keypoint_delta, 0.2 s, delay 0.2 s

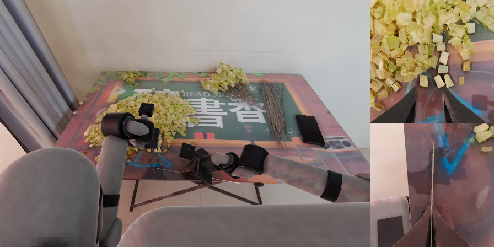R 5 573 316, -71 70 12, 16 -1 99, 1. L -127 516 407, 6 86 50, 99 1 -13, 28. Base. Camera 586, 0 72 69, 100 0 0

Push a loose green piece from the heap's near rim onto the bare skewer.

R529479502502502503501503494 L533509510509500496501500501 B500500501
